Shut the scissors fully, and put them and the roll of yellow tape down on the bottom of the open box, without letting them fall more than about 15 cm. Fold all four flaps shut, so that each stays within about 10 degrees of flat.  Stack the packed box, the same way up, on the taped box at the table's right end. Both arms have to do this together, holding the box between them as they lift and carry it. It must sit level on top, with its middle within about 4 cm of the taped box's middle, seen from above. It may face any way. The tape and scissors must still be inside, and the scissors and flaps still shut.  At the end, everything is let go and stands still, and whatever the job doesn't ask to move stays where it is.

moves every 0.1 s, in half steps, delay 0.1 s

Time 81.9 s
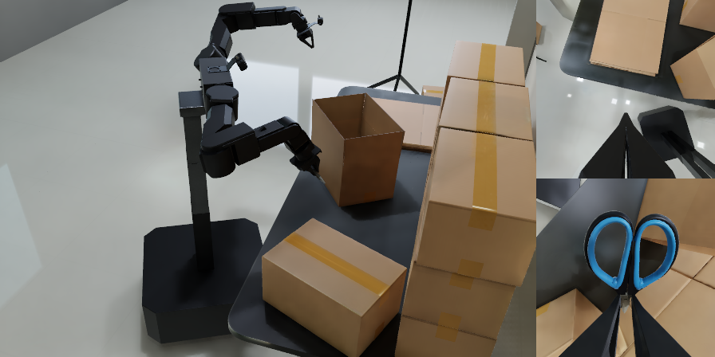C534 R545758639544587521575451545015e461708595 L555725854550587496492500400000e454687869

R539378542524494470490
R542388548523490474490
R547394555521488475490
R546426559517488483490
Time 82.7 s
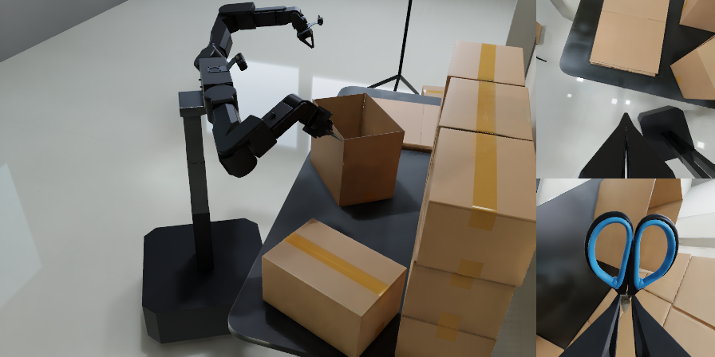C534 R558732662554569549556428541015e474709596 L555725855550587496492500400000e454687869

R533482544507494497490
R542484562507490497490
R529490544502492500490
R528494539502494502490e554506516
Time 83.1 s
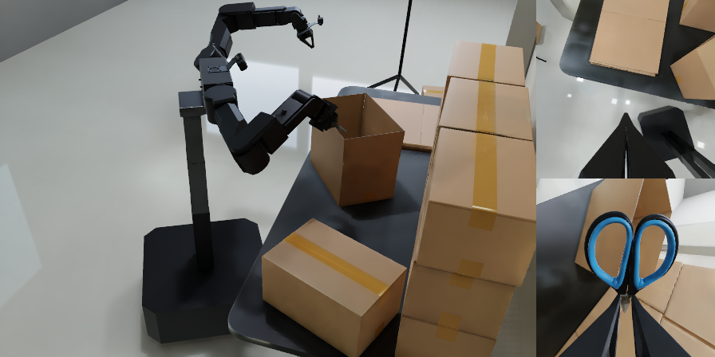C534 R563729672552566554552425542015e485708599 L555725854550587496492500400000e454687869

R537492545502496500490e563508521
R541494568504492503490
R529490546502494500490
R530492538500496500490
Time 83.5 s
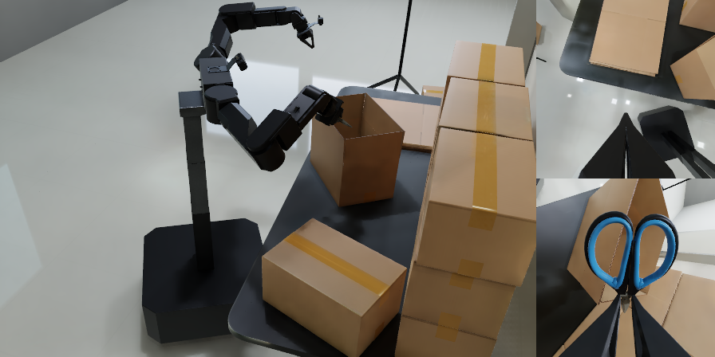C534 R569729685546567558551427545015e499709604 L555725854550587496492500400000e454687869

R537492545500498500490
R541490564500496502490
R528492548
R532486540498498500490
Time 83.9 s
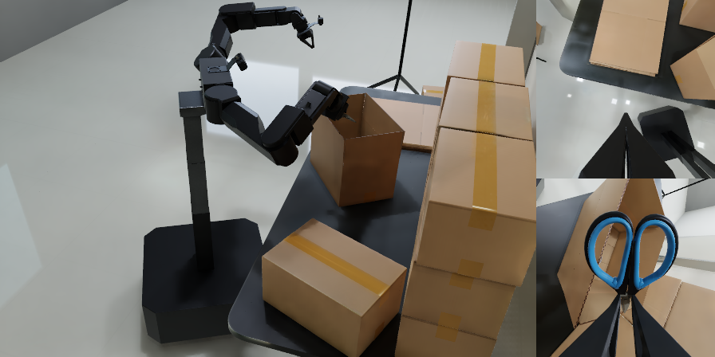C534 R574731696543569558550428548015e510708610 L555725854550587496492500400000e454687869

R537482545498498498490
R543482565498496498490
R530484548
R534484538496500497490
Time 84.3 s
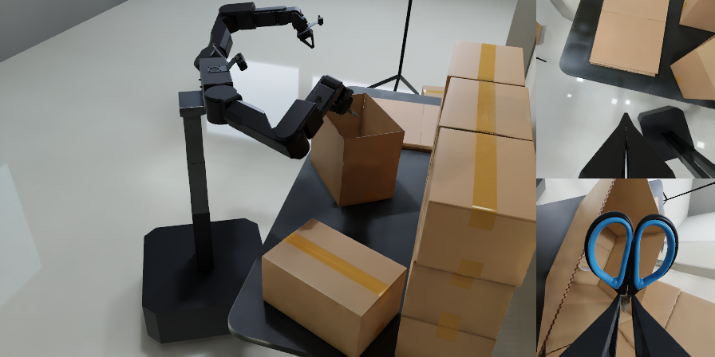C534 R579731705541571558549430551015e519707617 L555725854550587496492500400000e454687869

R541484544494502497490
R546482563494500497490
R530482548
R534484538495502495490
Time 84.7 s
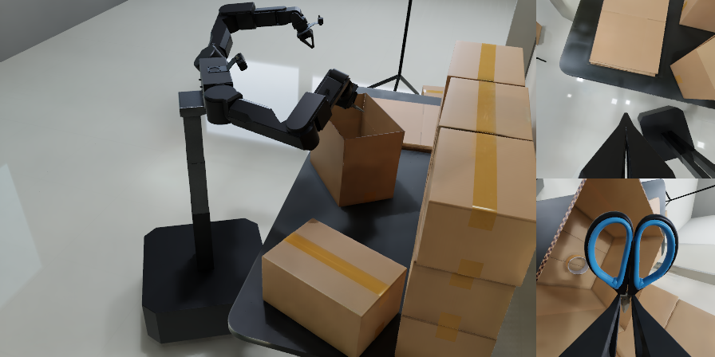C534 R584731715540573556549432554015e528705627 L555725854550587496492500400000e454687869

R543484542493504493490
R546482561493500493490
R530482550495498495490
R530496538492500497490e521470544
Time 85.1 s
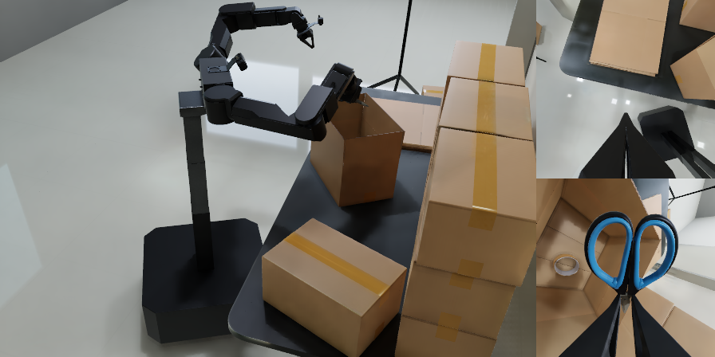C534 R590731726541574553546433558015e535703637 L555725854550587496492500400000e454687869

R536510537487500496490e523472553
R532512534487500496490
R515528529488496500490
R516548503485496503490
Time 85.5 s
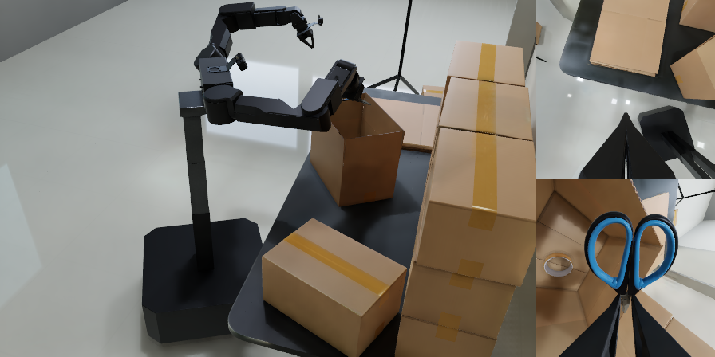C534 R594735734540578548544438565015e540700647 L555725854550587496492500400000e454687869

R513566494482498507490
R509576495480496509490
R505580497480494511490e514498535
R505576497481496513490e512494537
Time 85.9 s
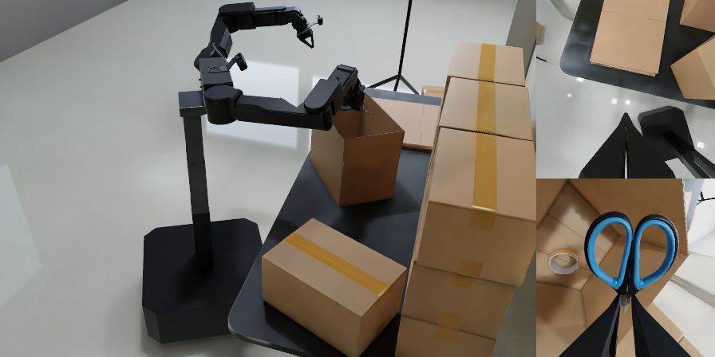C534 R595748734534585540543448574015e543701652 L555725855550587496492500400000e454687869

R510546492485498505490
R511542494487500506490
R509556494482498509490
R509576494477496514490
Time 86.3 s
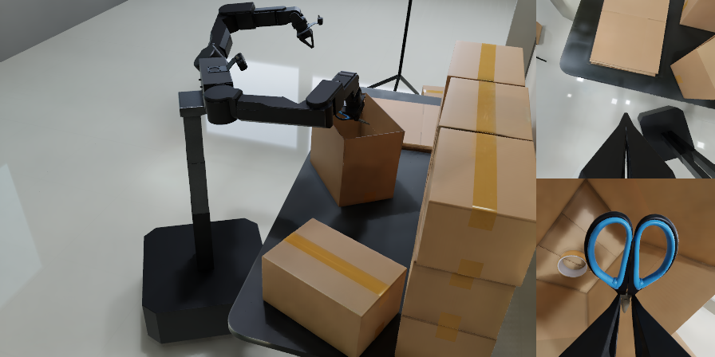C534 R595761734526592530543461581015e545701659 L555725855550587496492500400000e454687869

R507550497486498510490
R510546492484500507490
R508556489482498509490e509492550
R510558492480498509490e510490557
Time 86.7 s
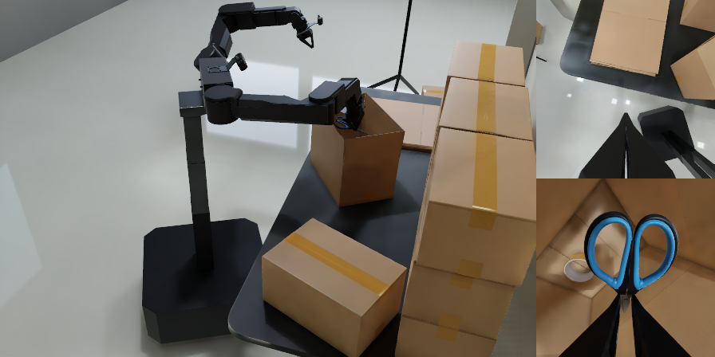C534 R594772734518596522542472586015e548702667 L555725855550587496492500400000e454687869

R507552493480496509490
R518548491481498507490
R514544490481500507490
R511540494485500505490
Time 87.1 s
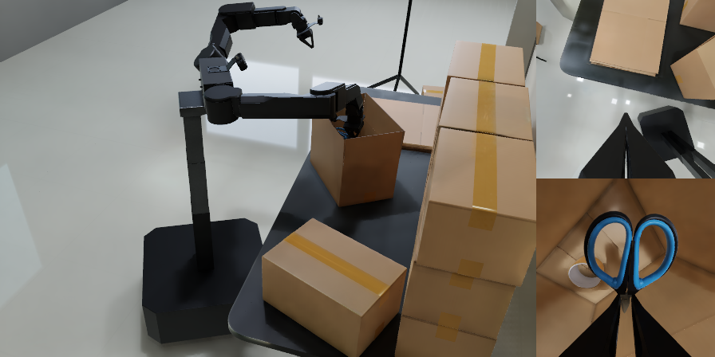C534 R594783734509599509540488591015e549703679 L555725855550587496492500400000e454687869

R510536492487500506490
R512532488487500504490
R512524492489500502490
R510518492492500501490
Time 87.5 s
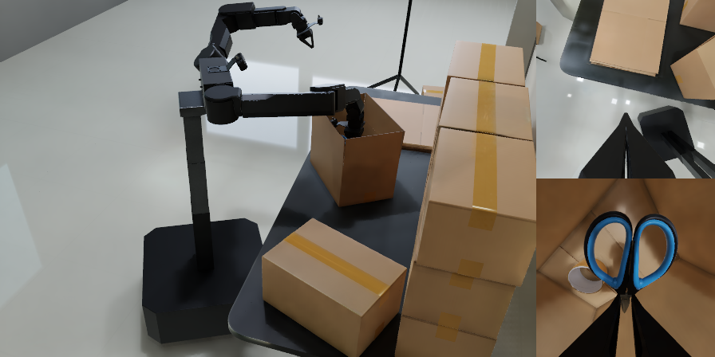C534 R594791734504600501539497592015e550705687 L555725855550587496492500400000e454687869

R512514492494500501490
R510514492494502501490
R509514494494502501490
R507514495494500501490
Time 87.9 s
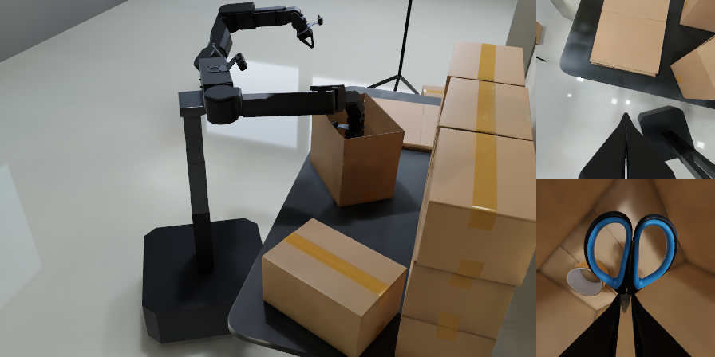C534 R594794734502600498538501592015e550706691 L555725855550587496492500400000e454687869

R512510492494500499490
R509504494496500499522
R509498494498502498522
R509498496498502498518
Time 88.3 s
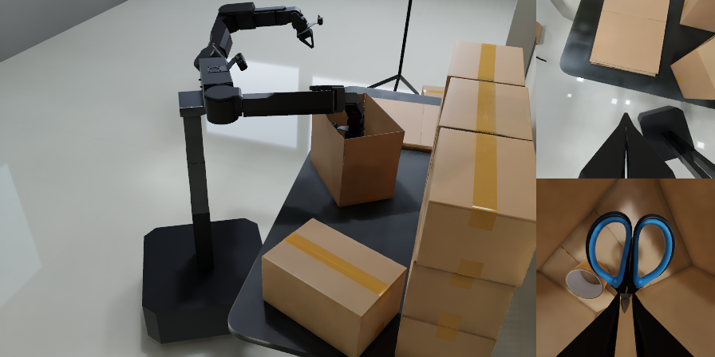C534 R594796733501600495537504593033e550707694 L555725855550587496492500400000e454687869

R509498496
R509498496
R505498495
hold
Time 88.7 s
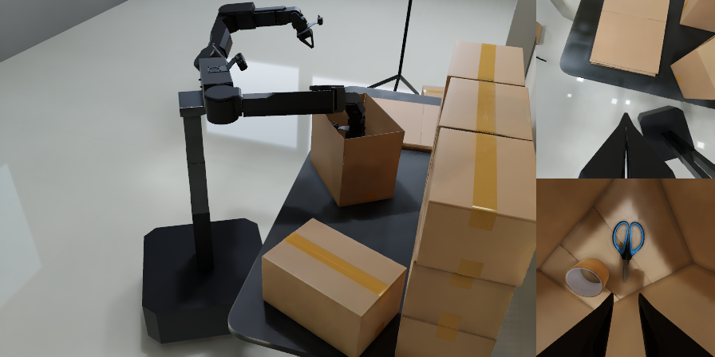C534 R595796733501600495538504592035e550707694 L555725855550587496492500400000e454687869

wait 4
R502478500504496499490 L504500487500504502500
R502458502508492499490 L509502473
R500432500511488498485 L511506461497506504500
R512408490511488494491 L516510442497510506500
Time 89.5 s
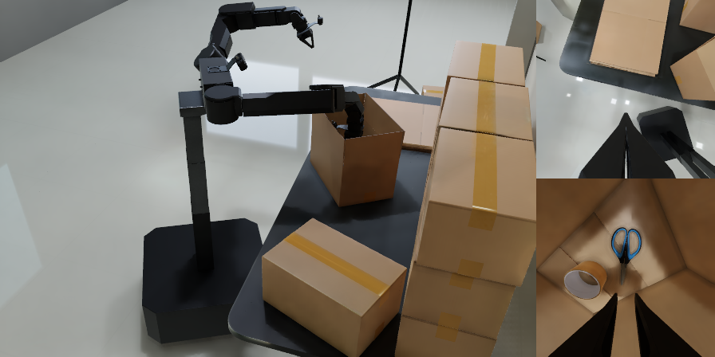C534 R593792736500600499532501595020e550704692 L556725853550587495492499400000e455687869

R513404486513488494495e491444437 L518516436499510506500
R508438491509492496500e494470454 L510510455499508504500e525504498
R496444499513494498493 L508508455499510504500e523506498
R495428503513488496493 L513510452498508502500
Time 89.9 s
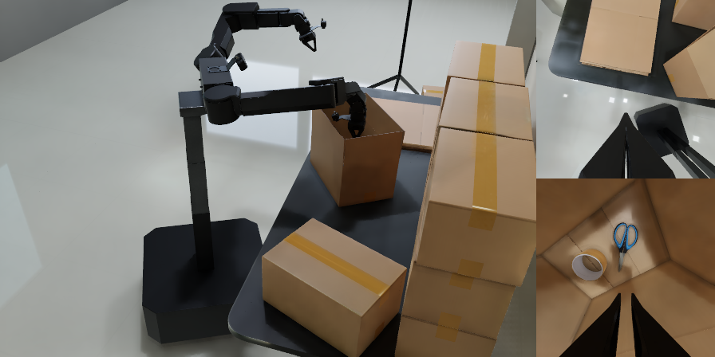C534 R595781734503600504526496596012e549697686 L558727846547588492488497401000e459686868

R504402499516484493500 L515510440497510504500
R509422494512492492500 L512506447499510504500
R505430493509492494496 L511508451500510502500
R498426498511486496500 L512510447497510504500
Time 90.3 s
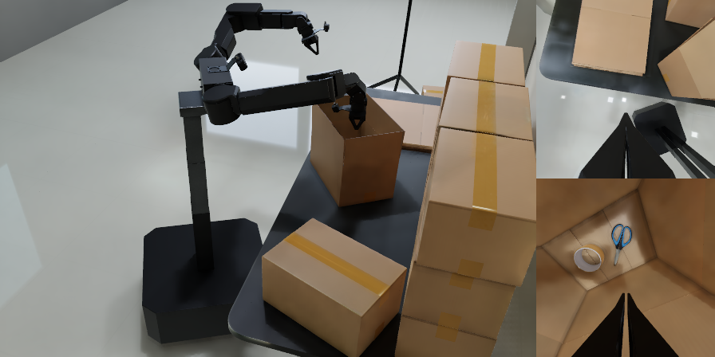C534 R594768735504599513517487598000e546688679 L561728838546588489485496401000e464685866

R503408494512484490500 L513512437499510506500
R510424490510492490500 L511508451500508502500
R504434491509492494500 L509508449498510502500
R499428496511486494500 L510510447497508504500
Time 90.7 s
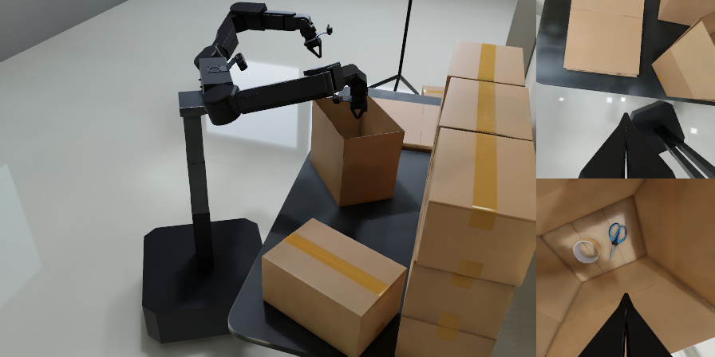C534 R595757735507598519508481598000e543682675 L563729830545589486481494402000e468684864

R503408494512484490500e475462457 L514512435499510504500
R506424489510490490500 L510508447499510504500e532506490
R506436479512488492500 L510512447499510504500e536510490
R504434464512482492500 L516514436497508504500
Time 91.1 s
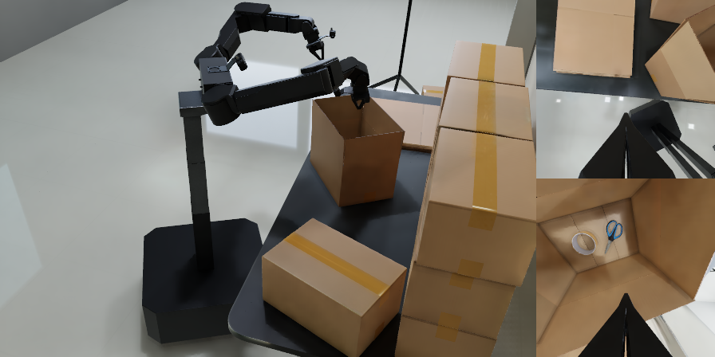C534 R595746734508596525496475597000e540678670 L565730822542589484478493403000e474683862

R511434459510488490500 L514510435499510504500
R514456444508492489500 L511508437500512502500
R513480431507488493500 L512510443498508502500
R513488415507488495500 L511514437497508504500
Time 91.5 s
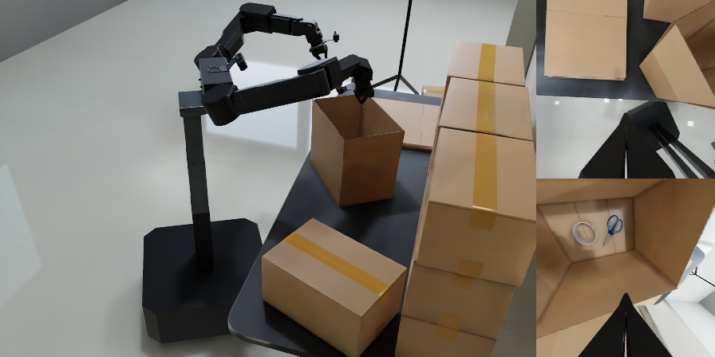C534 R597737727509594533481469593000e536676660 L568731812541589481475491404000e480683859

R513488439505496495500 L509510453498508502500
R510488443503498494500 L508508455498508502500
R511488437503490492500 L509510451497506504500
R515488417504490491500 L513510437499508504500e545512477
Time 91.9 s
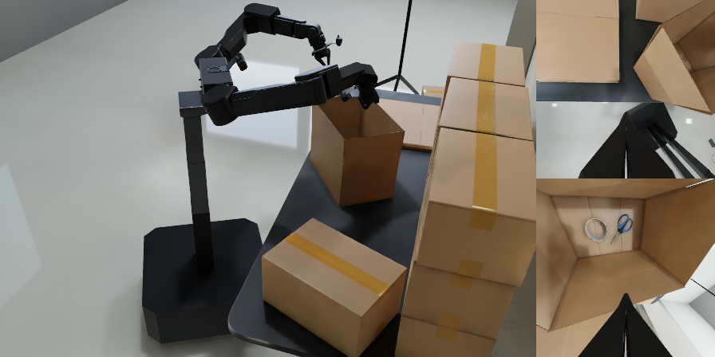C534 R599737717510593535474469591000e534678652 L570732805539589479472490405000e485683856

R515490429503498492500e481518446 L510508455500506502500e533514486
R514488435503498494500e482518452 L514508458498506500500
R515488438504492491500 L514506456498504502500
R519498418504494491500 L516508442498506502500
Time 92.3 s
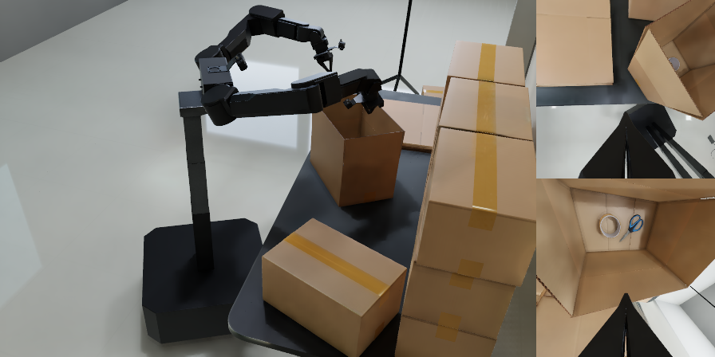C534 R601736704513593536465471589000e531680643 L572734797538590478468490406000e491684853

R514500433 L514506458
R516500432501500494500 L513508460498504502500
R515500429497492491500 L516508454496504501500
R515502413497496491500 L516510444496506501500e541518475
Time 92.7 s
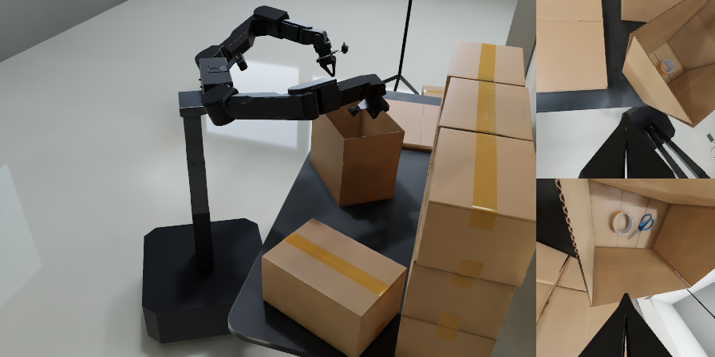C534 R604735693516592537457473586000e528683637 L574735789537590476465489407000e496684849

R515504427499502494500 L511508459e529518483
R512512433497498493500 L513516460
R513520429494488491500 L514522454498502502500
R510520429495494493500 L511524451499506504500
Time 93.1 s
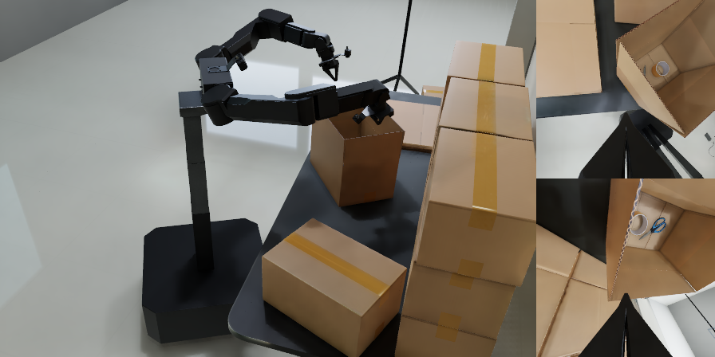C534 R606736682520592535448480583000e525685632 L576737781537589474464488408000e502686845

R508542445492492497500 L508544465499504506500
R501560474490478496500 L510562477499500508500
R498556486494484501500 L505562485501500508500
R492548509493482503500 L507554469501502506500e534538480
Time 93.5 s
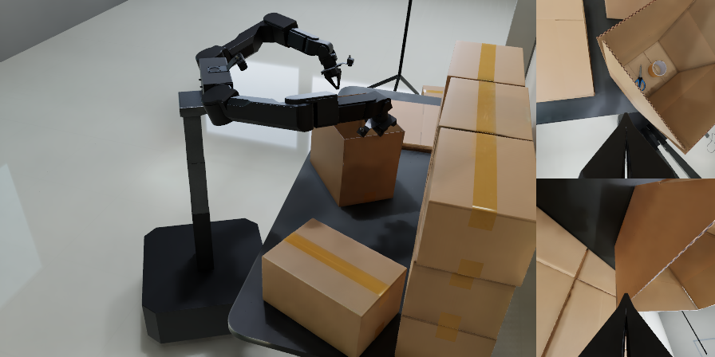C534 R607747673518593531437487577000e526689631 L578746774533590472462485409000e508690840

R493540531492472499500 L514552456501502506500e540540470
R486538558492466501500e526520523 L514548429495504507500
R481530574492466501500e528518527 L520528422496506501500
R485508560500476500500 L520508445
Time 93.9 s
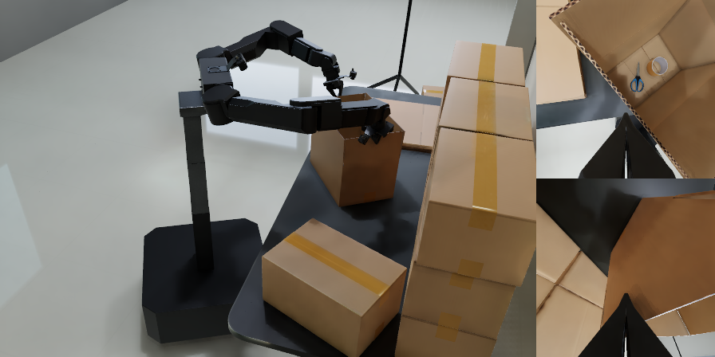C534 R605754679513595527424492565000e530692634 L580754766530591472461485409000e514696835

R483510560500478500500 L519518447
R482524566498476500500 L520530443498502502500
R479526559498478502500 L514530444
R479534559497480504500 L511540447e529538462
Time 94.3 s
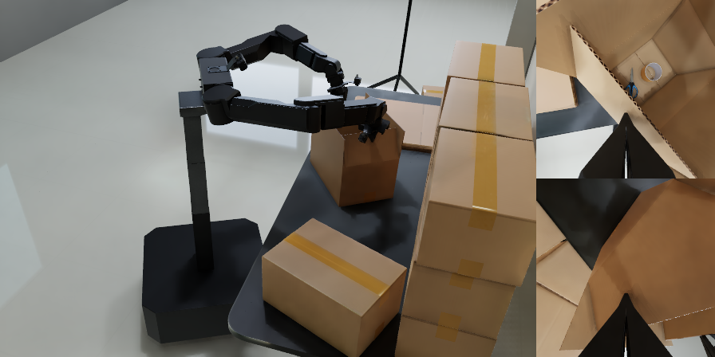C534 R603758689510596527416494553000e533694638 L583757755529591470459484410000e520698828

R483540550497484504500 L516544456498500502500e527544464
R485534540499488504500 L507540461495502505500
R488532532499490504500 L505536470
R492530523500492502500 L510534479500500502500
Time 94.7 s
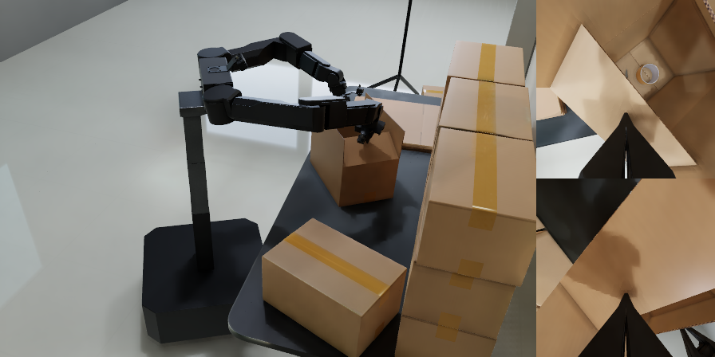C534 R600764697506596526411493545000e537696643 L585764748528591469458483411000e524704822

R492534523500492502500 L506540477
R494522513 L501528482
R499516508 L500524488501500504500
R499516506498498500500 L501526492501500506500
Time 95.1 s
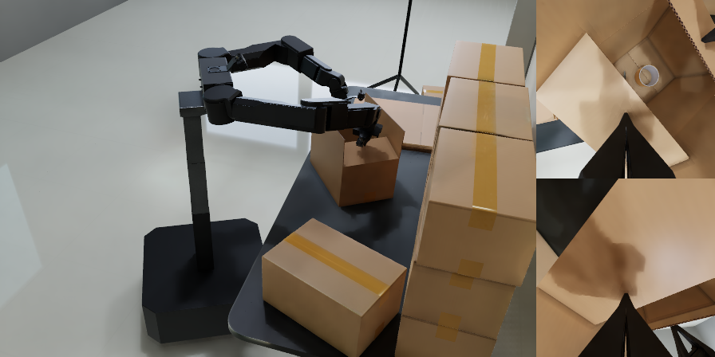C534 R599769700504596526409493541000e539698645 L586768746528591469459482411000e526707819

R497522506 L500532490501502506500
R497520508 L497534491
R499514504 L499526494
R499514504 L497526493501500506500
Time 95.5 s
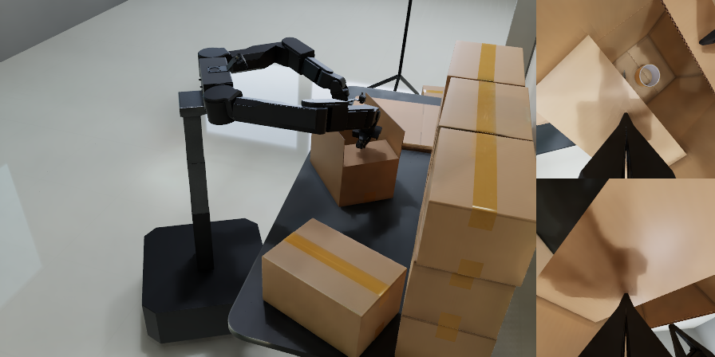C534 R599772701504597525409493540000e540699646 L587771745526591468458481411000e527709818

R499516504500498500500 L499526494501500506500
R497516504 L499528494
R500510502 L497522495
R500506502 L495518495
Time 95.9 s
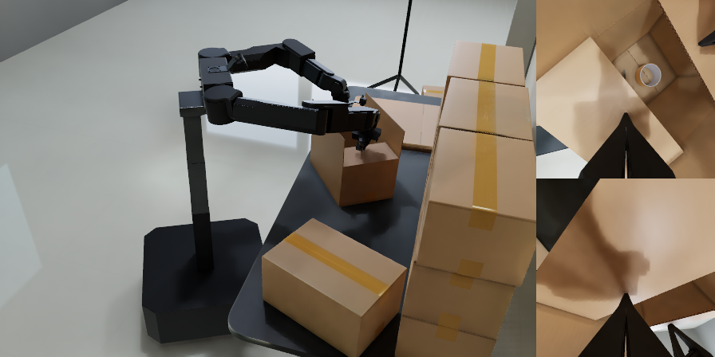C534 R599774701504597525409493540000e540701646 L587773744524592468459480411000e527710817

R500504502 L497514495
R500504502 L495514495
L497514495
L497512495
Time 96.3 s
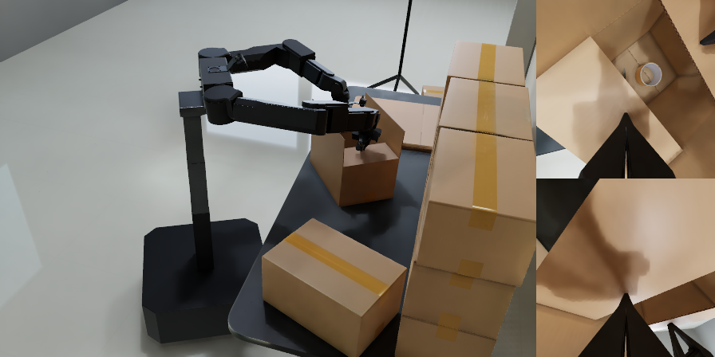C534 R599775701504597525409493540000e540701647 L587774744524592469459480411000e527710817

L498506498
hold
hold
hold
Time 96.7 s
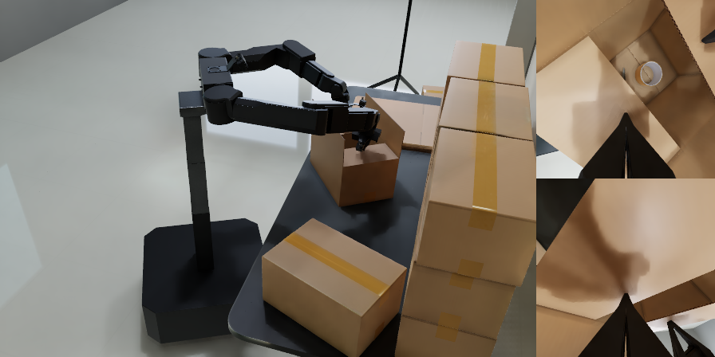C534 R599775702503597525408493540000e540701647 L586775744523592469459480411000e528711816

R506486501500506500500 L496488499
R510474502502512500500 L492474499
R519446505509522497500 L482446497
R528424505513532496500 L474420496496504499500
R532402504513534494500 L473398493497506493500
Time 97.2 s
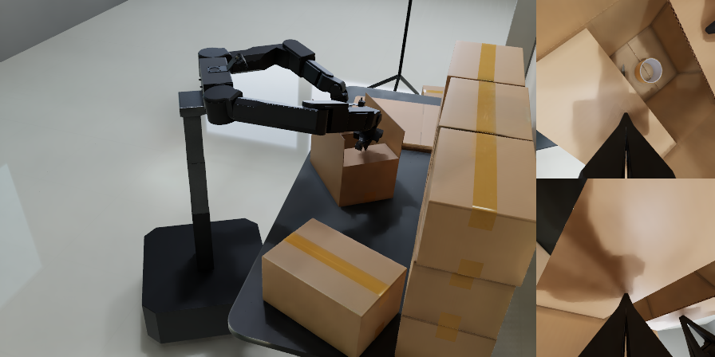C534 R602772702506596526417490554000e540699647 L582772742520593469459479411000e527708817

R532396505516534493500 L476394500497504491500
R531398499517534495500 L471400503497506491500e478458533
R527400497516534499500 L469402503498506487500e478462531
R531398495517536497500 L469402501498506486500
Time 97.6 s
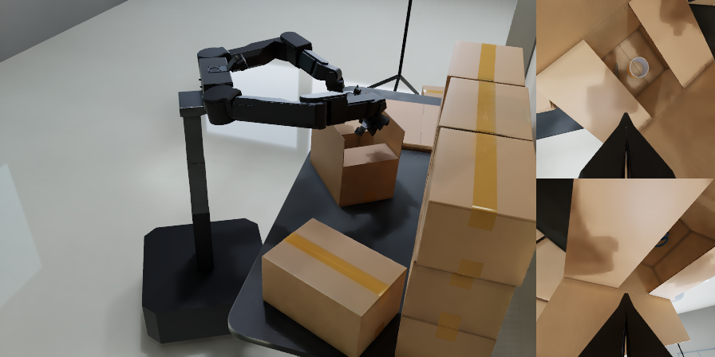C534 R607758704513594532430486570000e538694646 L578758742521593469457481412000e525701819

R535396498517536495500 L467398502501506484500
R538404501519536497500e491480494 L465402500501506484500
R542412501519534497500e496484501 L458412499500508486500
R553436513521534496500 L448436495502510488500
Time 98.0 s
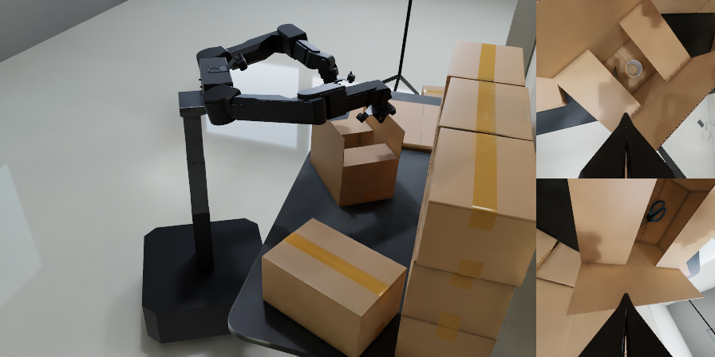C534 R614743703522591536452478585000e537690646 L572744741527591470453485413000e522694822

R561458521517534493500 L439452491502512490500e484480520
R564468527517534495500 L429468488503514492500e489490516
R565480524517534497500 L427476485501514492500
R562496517517536497500 L427484485503516494500
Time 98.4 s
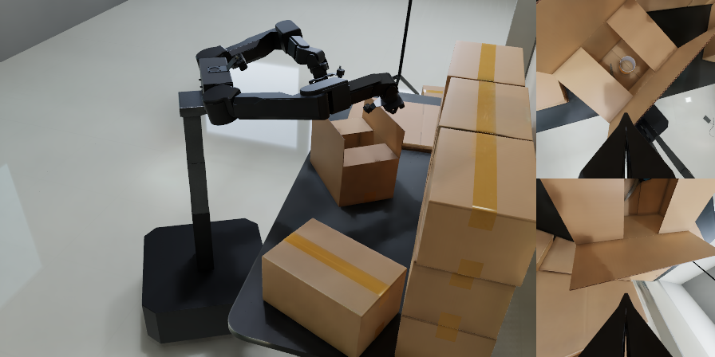C534 R628736707537585539476468592000e540690653 L559739738528591471446490416000e520690823

R558500514518536499500 L429482486503516492500
R543508512518534503500 L447492491503512492500
R531518509519534507500 L459504491503512492500
R511534506520530512500 L480522499503506492500
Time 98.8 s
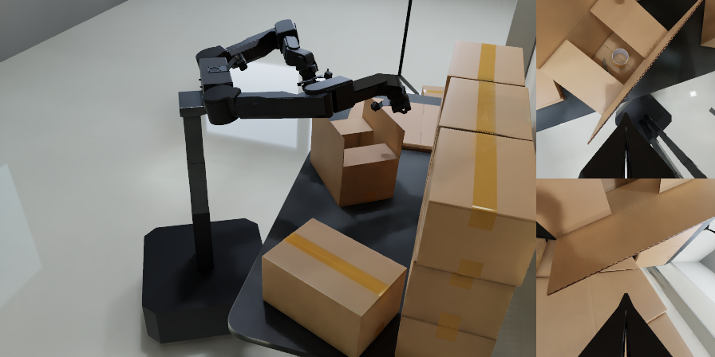C534 R636738709545581537498459591000e543693660 L551740736528591471441493420000e520690823

R502544500520530516500 L491538503503504492500
R492546501522528516500 L495552505505504497500e512536502
R489542502522528514500 L495558505e514542502
R476530500523524518500 L507546505500502498500
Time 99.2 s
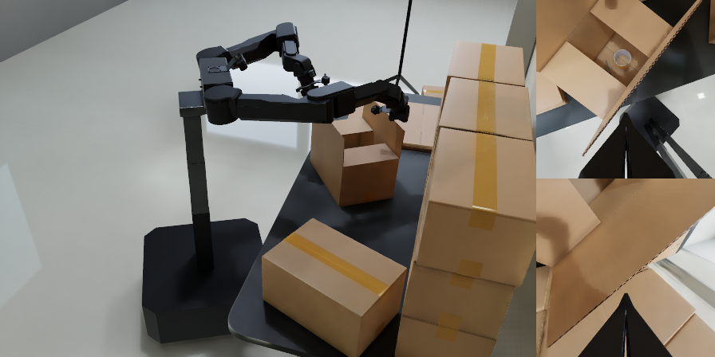C534 R637748709546581537524449582000e545699661 L551747737533590472439497421000e521693823

R464520498525522519500 L523530510501500492500
R453516488525522521500 L538516517499496492500
R442522482524520525500 L553512521497494491500
R442520484524520523500 L559510524497492491500
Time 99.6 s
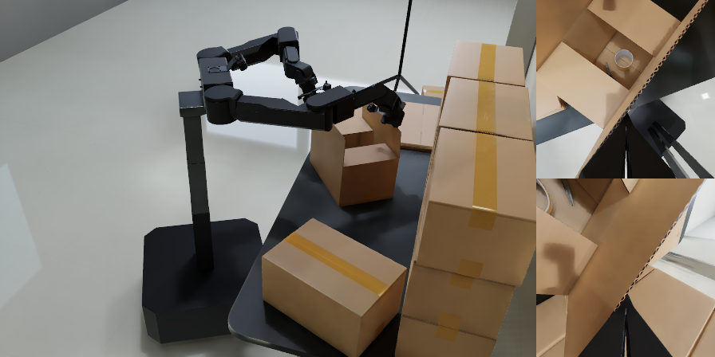C534 R631751709542580543545441566000e544704655 L555753736536588471437500422000e523698823

R442520484525520521500 L560510531497488493500
R452516484525520519500 L553512532499490494500
R462510485526522517500 L546514528499492496500
R470504487526524515500 L538516527498492498500e497526516
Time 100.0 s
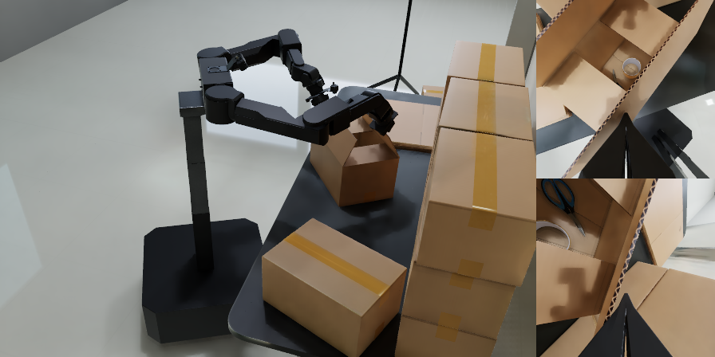C534 R621757707537579549564440548000e541713645 L564756738541586470439502421000e523701823

R472504485526524515500e477568459 L536516527498490498500e497528516
R473506481526524517500e476566463 L532518524496492499500
R474506485529524517500 L535508522497494495500
R481510478525524519500 L534512526497492495500
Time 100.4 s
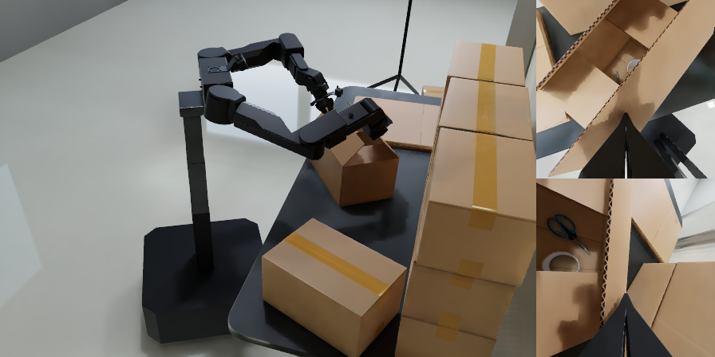C534 R614761706536574557580445522000e537727639 L570761740543585470441502419000e524706824

R484514477525522521500 L530518524496494497500
R488520478523522522500 L523526522
R493526472520524526500 L520530524498496500500
R495526473520524528500 L518532523496498499500
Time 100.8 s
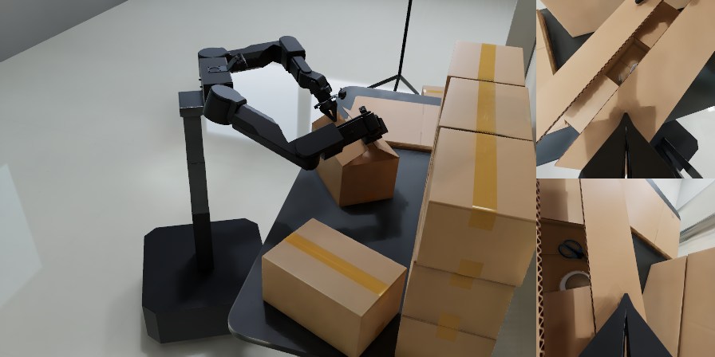C534 R610765707532571563589456505000e535735637 L573764740544584469441501419000e524709824

R497526473518522525500 L520532526
R498518475509514516500 L516522525
R498512475508512514500 L515514521498496500500
R500504478510514514500 L513512519
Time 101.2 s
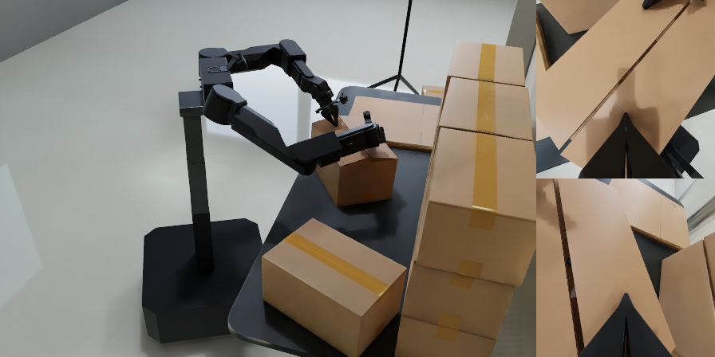C534 R609770706527569567595471491000e533740636 L575770741544583467440499420000e524713825

R500512476508514514500 L512516522
R498510475508512512500 L512512522498496500500
R498508477508514514500 L513510520
R498510477511518518500 L514512523498498500500
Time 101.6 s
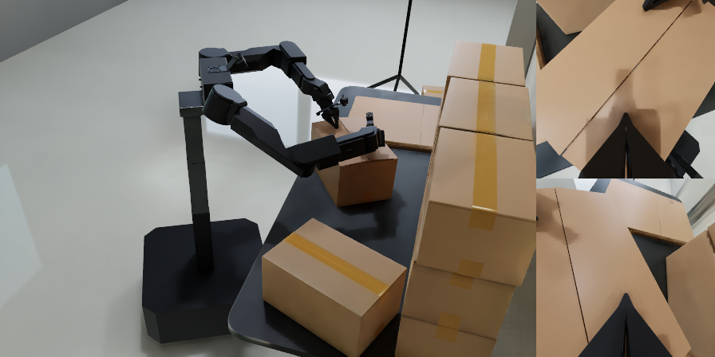C534 R608772706526566570597481482000e532742636 L576773741544583465440498420000e524716825

R498512477509516518500 L515510521e491520517
R498510477513518520500 L512506524496496497500e491518519
R501502480516522523500 L508506522494496501500
R502504478514524525500 L506504523496498501500
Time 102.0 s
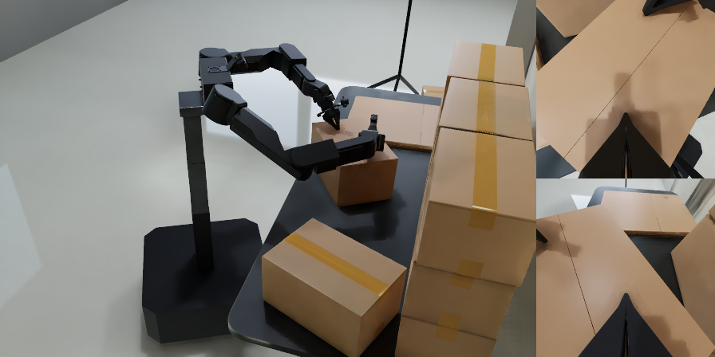C534 R608773706524562574595498470000e531744635 L577774741544581462438497422000e524718826

R499502480514524525500 L506504521496498501500
R498502479514522525500 L506504521493496503500
R495502481512518522500 L506504521495496503500
R497502481508512514500 L506504521
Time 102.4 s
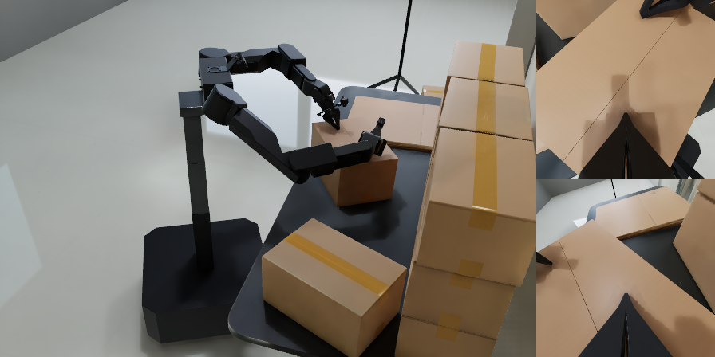C534 R608773705525558578588521456000e529746634 L577774741544580458436495423000e523719828

R495502483503508507500 L506504521
R497502483501506504500 L506504521
R495502483 L506504521
R497502483 L507504519
